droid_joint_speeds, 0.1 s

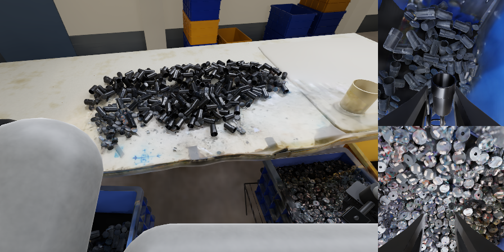R joints -48 85 -86 -94 -33 -17 -31, 276 -425 390, -1 1 -100, 85 52 0, 33. L joints -17 91 -90 -106 -86 6 -25, 87 402 289, 0 19 -98, -35 92 18, 29. Torso joints 520. Base. Camera 65 58 972, 71 0 -71, 0 -100 0

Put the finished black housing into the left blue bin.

[0.00, 0.00, 0.00, 0.00, 0.00, 0.00, 0.00, 0.63, 0.56, -0.84, 0.58, 1.10, 0.06, 0.01, 0.27, 1.00, 0.000, 0.000, 0.000, 0.00]
